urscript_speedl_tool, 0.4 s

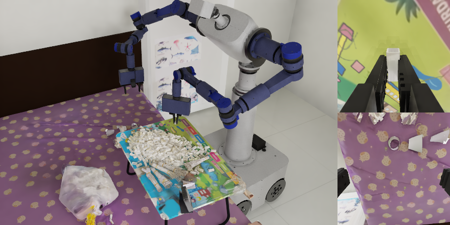R -228 1167 1948, -1 100 -1, -94 -1 -33, 82. L 38 1147 1595, -1 100 0, 96 1 -29, 8. Camera 1452, 0 56 83, 100 0 0

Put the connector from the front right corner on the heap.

speedl(in_tool([0.000, 0.000, 0.000, 0.00, 0.00, 0.00]), a=5) # right
rq_move(0) # right
speedl(in_tool([-0.147, -0.035, -0.118, -0.01, 0.00, -0.69]), a=5) # left
rq_move(255) # left
